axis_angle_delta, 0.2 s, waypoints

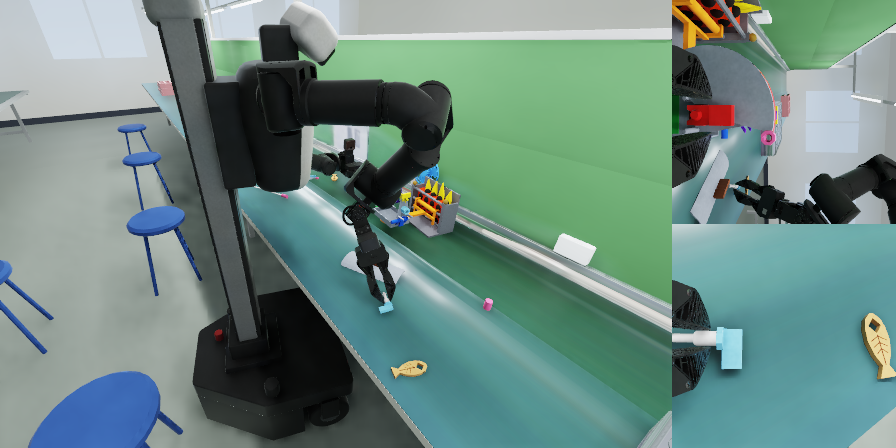R 226 -365 24, 22 -43 -88, -95 13 -30, 14. L 380 177 146, 17 -99 3, -99 -17 -1, 28. Camera -78 -940 647, 23 83 -51, 96 -27 0

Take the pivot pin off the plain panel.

right position: -0.1 0.0 -0.5; rotation: 0.83 0.50 0.26 0.2; gripper: 0.0
left position: 0.0 0.0 0.0; gripper: 2.8
